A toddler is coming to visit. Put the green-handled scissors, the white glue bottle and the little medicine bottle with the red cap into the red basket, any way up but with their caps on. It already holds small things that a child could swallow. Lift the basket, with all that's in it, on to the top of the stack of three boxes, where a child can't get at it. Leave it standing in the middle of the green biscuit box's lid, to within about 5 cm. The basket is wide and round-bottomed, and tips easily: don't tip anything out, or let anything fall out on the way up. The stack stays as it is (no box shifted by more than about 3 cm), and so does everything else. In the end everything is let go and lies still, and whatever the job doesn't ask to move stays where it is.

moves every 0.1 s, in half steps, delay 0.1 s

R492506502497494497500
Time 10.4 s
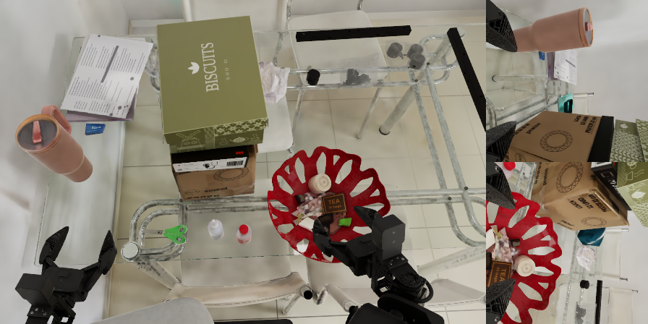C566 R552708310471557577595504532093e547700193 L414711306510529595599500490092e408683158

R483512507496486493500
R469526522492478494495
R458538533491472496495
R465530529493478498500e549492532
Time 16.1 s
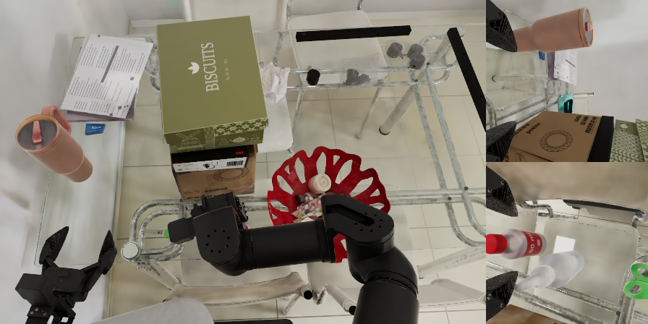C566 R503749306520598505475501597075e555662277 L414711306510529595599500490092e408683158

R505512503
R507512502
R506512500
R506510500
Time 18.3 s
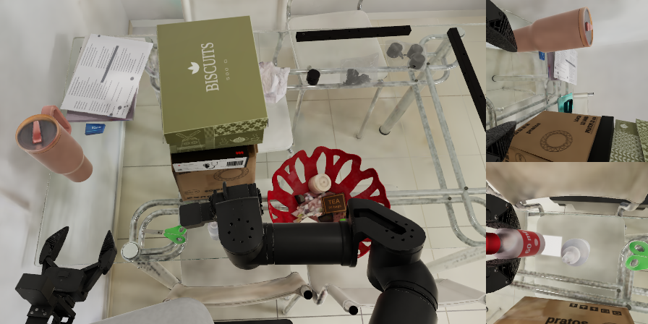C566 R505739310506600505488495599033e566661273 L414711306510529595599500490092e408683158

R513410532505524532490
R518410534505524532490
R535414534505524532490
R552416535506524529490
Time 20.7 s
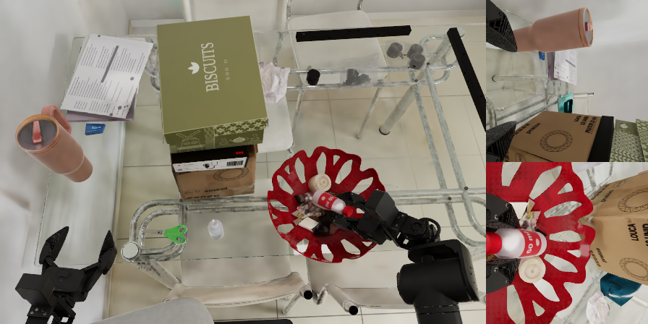C566 R560737322446566553562488578033e586682203 L414711306510529595599500490092e408683158

R518532499504514513490
R507510504504506507490
hold
R501496502500500500522
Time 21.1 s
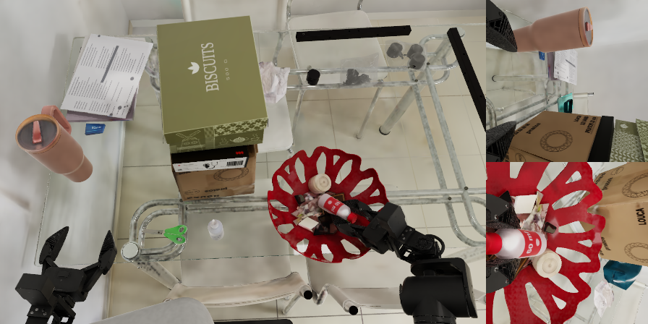C566 R563743321445560558568492573033e581686201 L414711306510529595599500490092e408683158

R499496502500500500522
R499496502500500500517
R499498502500500500507
hold
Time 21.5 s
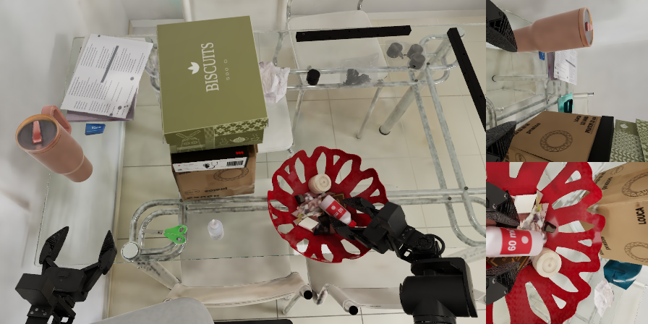C566 R563743321445560558568492573052e581686201 L414711306510529595599500490092e408683158

hold
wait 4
R509472489
R519444480
R530424475
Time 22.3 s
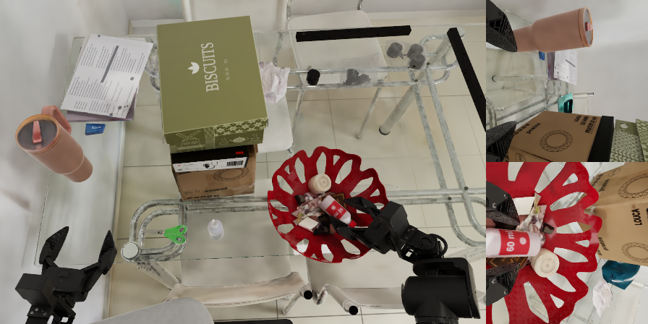C566 R564739320445560558568493573053e582685200 L414711306510529595599500490092e408683158

R533418470
R522450481
R509486495e496502493
Re494506500
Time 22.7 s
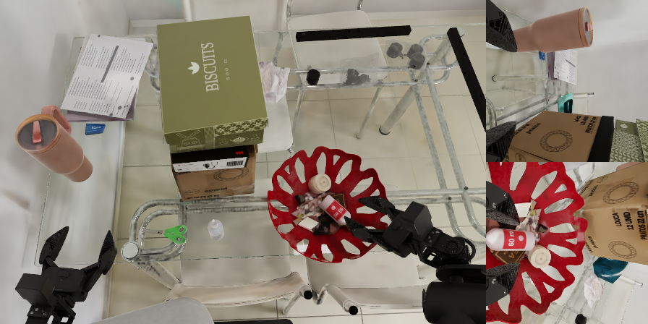C566 R569727316445560558568492573053e585681195 L414711306510529595599500490092e408683158

hold
hold
hold
R477498498499496496500
R453496495498490492500
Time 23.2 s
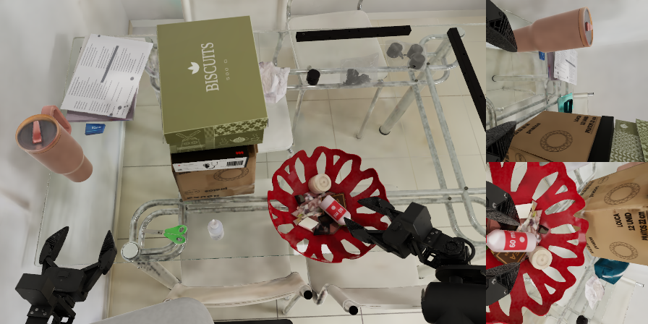C566 R568727316445560558568492573053e584681195 L414711306510529595599500490092e408683158

R431492493495482489500
R427494492494478487500
R427490494495478489500
R427492494493478490500
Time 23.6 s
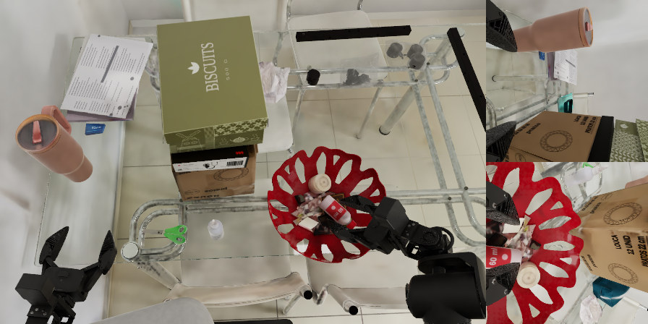C566 R555726315444566549559490580053e587679198 L414711306510529595599500490092e408683158

R426488495495476489500
R432488495495476491500
R431490493493476492500
R429490493493474490500
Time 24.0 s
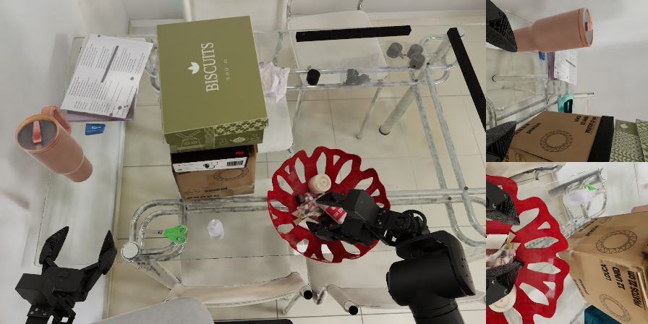C566 R541724313442573537545491589053e591676206 L414711306510529595599500490092e408683158

R436490496495476491500
R439492497495478489500
R431492493492474488500
R441490496495478489500
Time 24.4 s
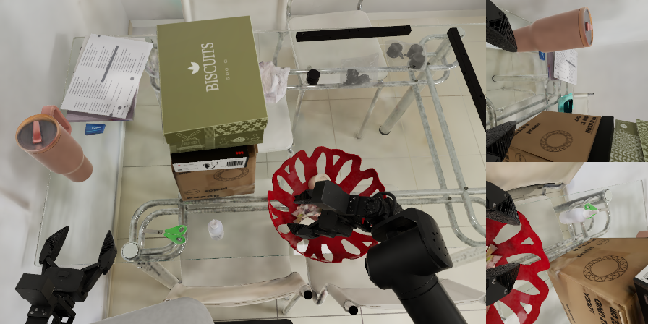C566 R528722312442578523529493596053e594673218 L414711306510529595599500490092e408683158

R443492498496478487506
R434496494495472483506
R449494498497480488505
R449496498498482486507
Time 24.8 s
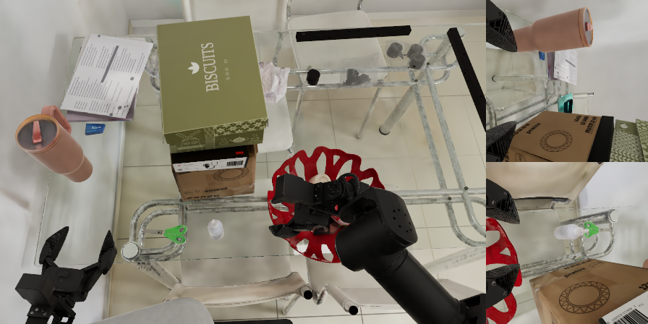C566 R517721311448585510512495599057e592671234 L414711306510529595599500490092e408683158

R442502494498476478505
R429502493501474475508
R436504496502476472506
R438504493502478470507
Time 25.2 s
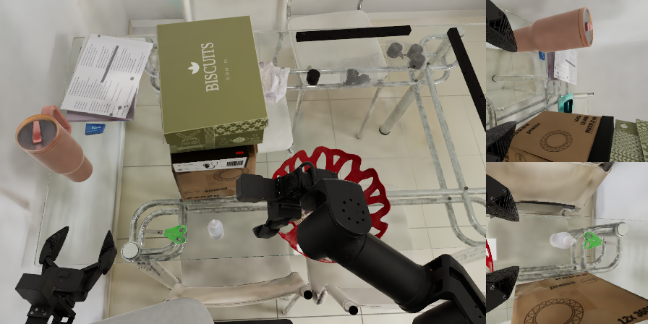C566 R506722310461592503497496600064e584670249 L414711306510529595599500490092e408683158

R440504494503480468505
R440504494505480467506
R443504496507480467505
R449506496508482469500
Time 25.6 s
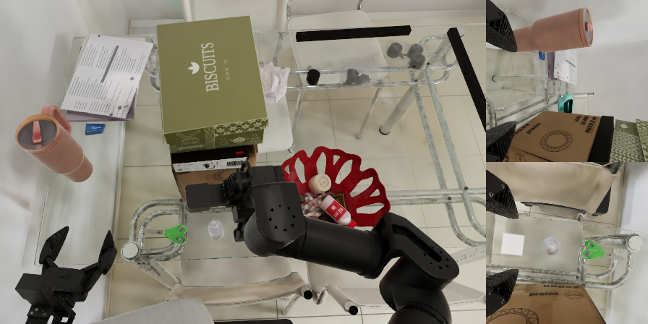C566 R494723309483599501483496598071e571665267 L414711306510529595599500490092e408683158

R457506496506486471500e421440571
R470504498504490478500e438444553
R480502504507488481500
R482506501505490482500
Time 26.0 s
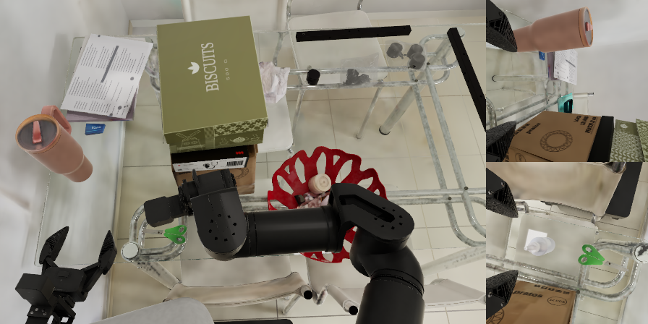C566 R486724308500600504473496596073e556656280 L414711306510529595599500490092e408683158

R482508497502492485500
R486504502503494489500
R490504501501496489500e466468518
R494502500500496494500e477468513
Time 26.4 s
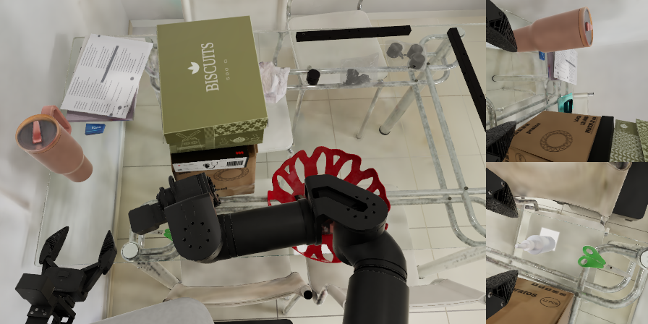C566 R482725308510599506468498595073e547652284 L414711306510529595599500490092e408683158

R497500505502496493500
R499508502502496491500
R496512499500494492500
R496510499500494492500
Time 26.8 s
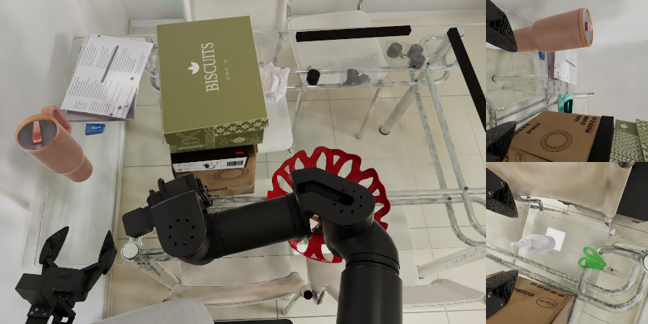C566 R481726308514599507465498594073e543648286 L414711306510529595599500490092e408683158

R498506499500498494500
hold
hold
hold
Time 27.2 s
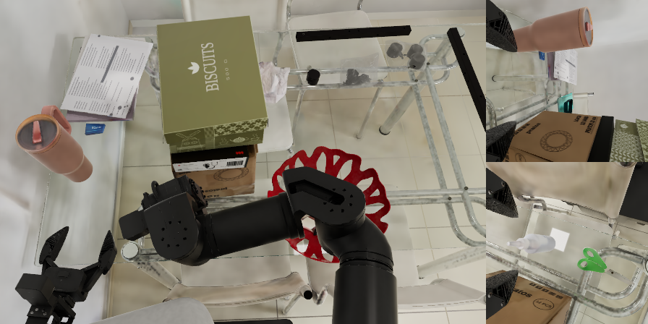C566 R481727308517598507464500593073e540648286 L414711306510529595599500490092e408683158

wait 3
R504516501
R507534502
R511550503
R513554502
R511536501
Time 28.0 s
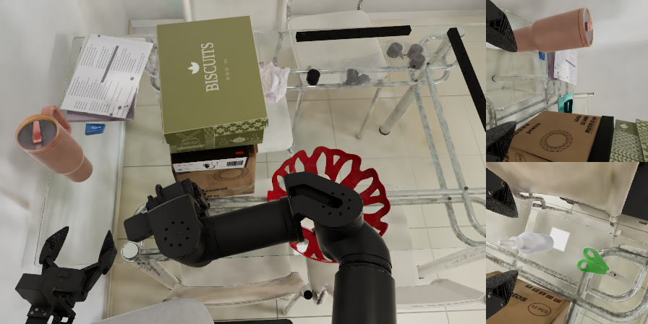C566 R482734309517598508463499593073e541652285 L414711306510529595599500490092e408683158

R508530500498498501500
R507530504
R509530502
R505524503
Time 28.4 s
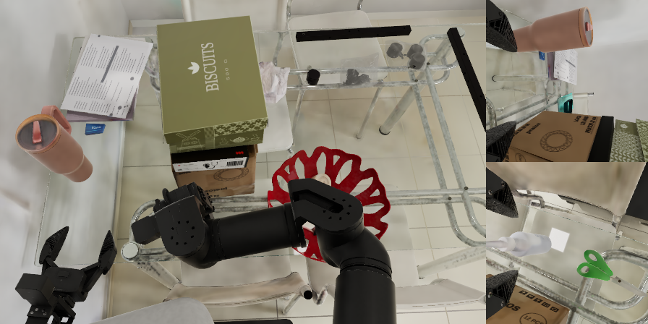C566 R483741309517598507462500593073e542656283 L414711306510529595599500490092e408683158

R504514501
R505512503
R503512503
R503512503
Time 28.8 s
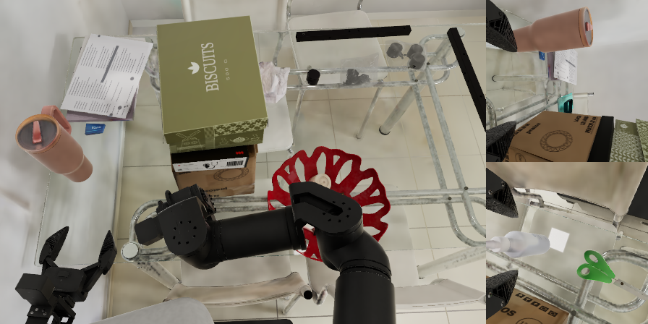C566 R484744309517598507463500593073e542658283 L414711306510529595599500490092e408683158

R503512503
R502512501
R502512501
R502508501
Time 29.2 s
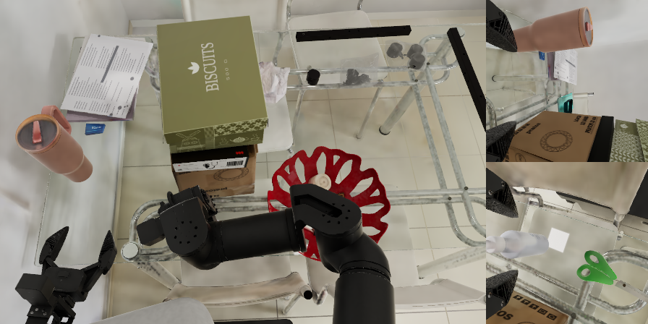C566 R484746309517598507463500593073e542659282 L414711306510529595599500490092e408683158

R502504501500500500460
R501500502500500500460
R501500502500500500460
R501500502500500500474
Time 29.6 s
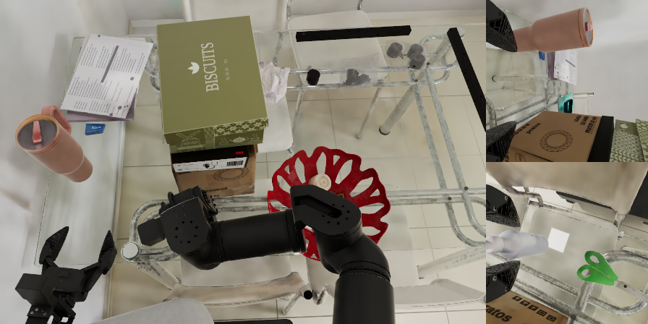C566 R485747309517598507463500593042e542660282 L414711306510529595599500490092e408683158

R501500502500500500486
R501500502500500500486
R501500502500500500486
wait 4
R504486501502506506490
R509472502501510510490
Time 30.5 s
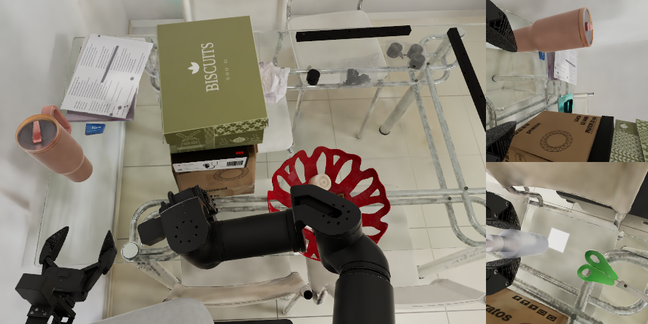C566 R485746310517598507463500593036e544659282 L414711306510529595599500490092e408683158

R523450508501516518490
R536432510502524522490
R551422517503528524490
R552420514503526526490
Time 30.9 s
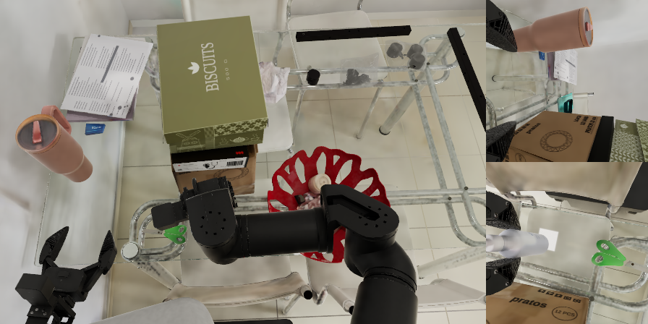C566 R491736312505600506477495597036e556658279 L414711306510529595599500490092e408683158

R561422518503528526490
R561422518503528526490
R568424520503530526490
R572426519503530526490
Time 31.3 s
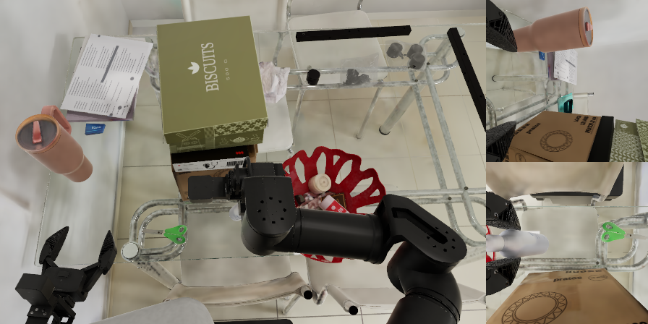C566 R504720315489599509499491600036e574656270 L414711306510529595599500490092e408683158

R569444515502526522490
R563458515502522520490
R558468512501518518490
R564488511503518518490
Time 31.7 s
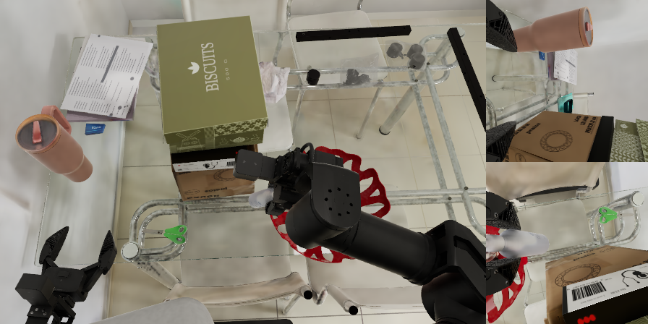C566 R518709318475596513518491598036e587657257 L414711306510529595599500490092e408683158

R569508507506518519490
R570518503504518520490e531538412
R562534497504518520490e519544407
R554550493504518522490
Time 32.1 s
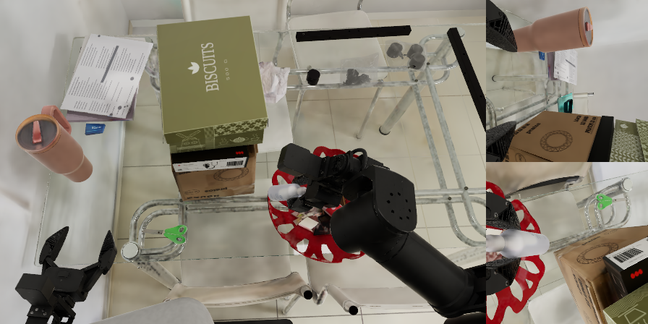C566 R531710321464591521530490595036e594663241 L414711306510529595599500490092e408683158

R546552487502516520490
R542556486504518522490
R539560484506520527490
R530546483502514520490
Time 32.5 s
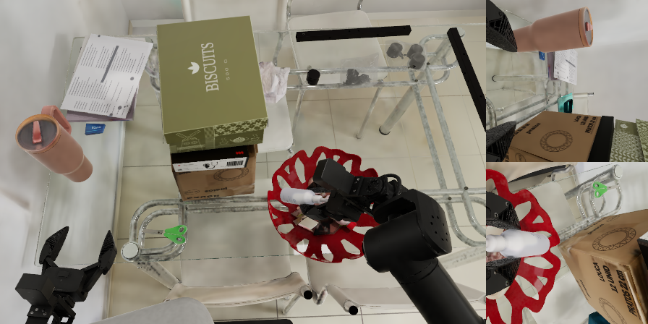C566 R539719320453583530542491590036e595671223 L414711306510529595599500490092e408683158

R531546485504516520490
R528550490508520527490
R534568480503524532490
R533562484505524532490
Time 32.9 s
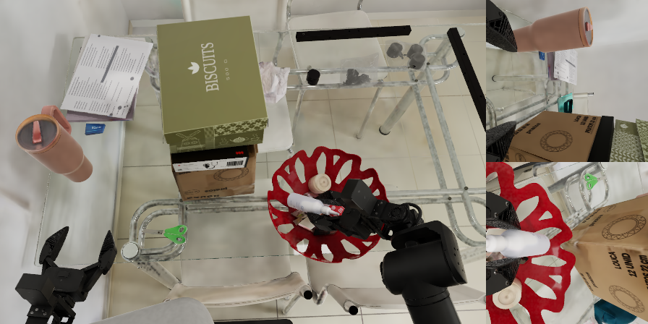C566 R545729318443572540553496584036e588680208 L414711306510529595599500490092e408683158

R528556488504524528490
R519550488504522528490
R510534493504516522490
R507524496502514514490
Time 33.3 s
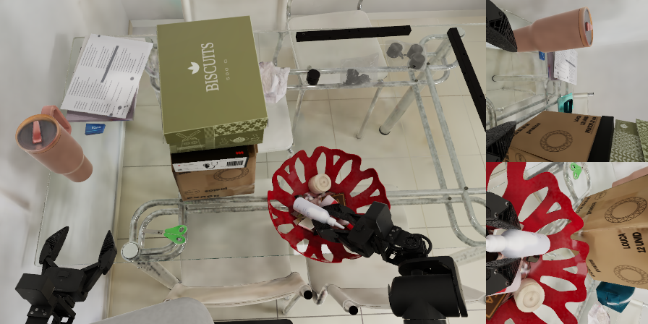C566 R550740315436557552565504576036e579687198 L414711306510529595599500490092e408683158

R502506501502506506490
hold
R498498501500500500518
R498498501501500502518
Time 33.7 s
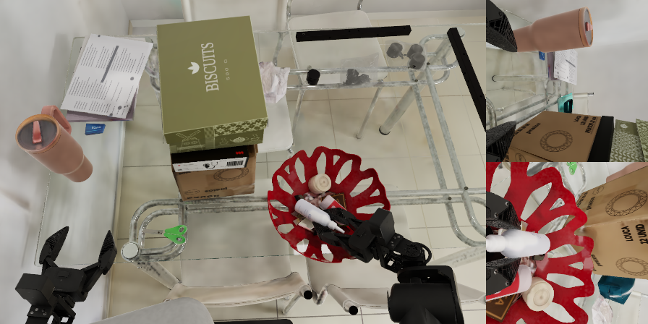C566 R550742315437555555568507573037e576688197 L414711306510529595599500490092e408683158

R498498501501500502515
R500500500500500500507
hold
hold
